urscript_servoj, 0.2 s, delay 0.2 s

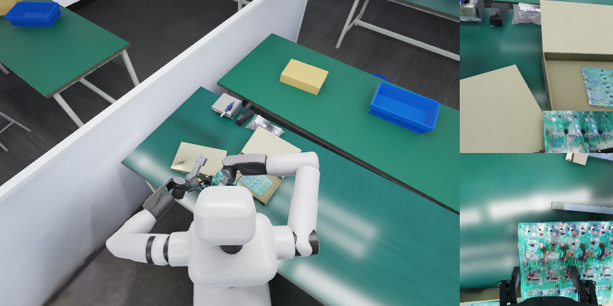R joints 88 20 -112 -97 9 28 60, 358 -3 60, 5 5 -100, 68 73 7, 70. L joints -18 47 46 -106 -50 36 -1, 443 84 48, 51 -54 -67, -66 -74 10, 0. Camera -154 14 1256, 53 -3 -85, -5 -100 0
servoj([1.5367, 0.3512, -1.9611, -1.6900, 0.1607, 0.4837, 1.0447]) # right
rq_move(0) # right
servoj([-0.3117, 0.8227, 0.8024, -1.8483, -0.8799, 0.6322, -0.0192]) # left
rq_move(255) # left

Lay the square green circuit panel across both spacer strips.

servoj([1.5176, 0.2788, -1.9390, -1.6545, 0.1762, 0.5286, 1.0411]) # right
servoj([-0.2785, 0.9052, 0.7789, -1.8741, -0.8906, 0.5885, -0.0764]) # left
